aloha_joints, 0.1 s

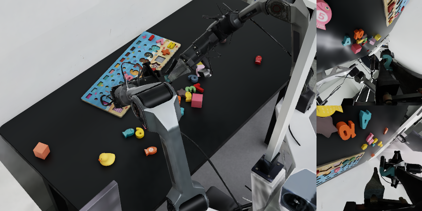R joints 11 105 -52 92 55 89, 340 -49 145, 23 89 -40, -62 45 64, 50. L joints -19 116 -69 -86 60 -4, 341 -26 150, 0 -92 -39, 67 -29 68, 24. Camera -267 723 1117, 43 -50 -75, -77 -64 -1
[-0.332, 2.026, -1.198, -1.493, 1.055, -0.071, 0.24, 0.195, 1.830, -0.906, 1.601, 0.965, 1.547, 0.50]

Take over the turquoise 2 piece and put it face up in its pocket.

[-0.317, 2.031, -1.206, -1.481, 1.068, -0.069, 0.00, 0.155, 1.803, -0.867, 1.578, 0.993, 1.532, 0.50]
